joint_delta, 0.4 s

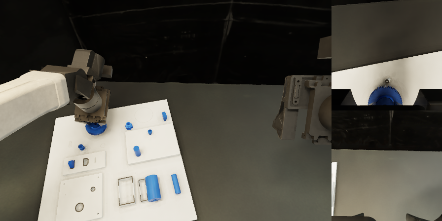R joints 1 72 70 -41 1 1, 336 -250 218, 73 -1 -68, -1 -100 0, 73. L joints -8 119 91 -39 -15 -4, 446 226 45, 41 20 -89, 3 -98 -21, 30. Camera 131 -18 539, 59 5 -80, 3 -100 -3

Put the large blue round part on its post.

L550495494508617485489
